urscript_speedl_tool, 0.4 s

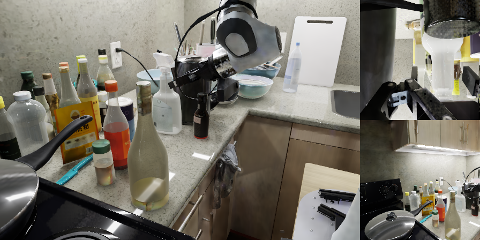R -12 240 841, -77 46 44, -50 0 -86, 64. Camera 422, 0 41 91, 100 0 0

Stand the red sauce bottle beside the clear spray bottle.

speedl(in_tool([-0.015, 0.041, -0.093, -0.07, 0.08, -0.06]), a=5)
rq_move(98)
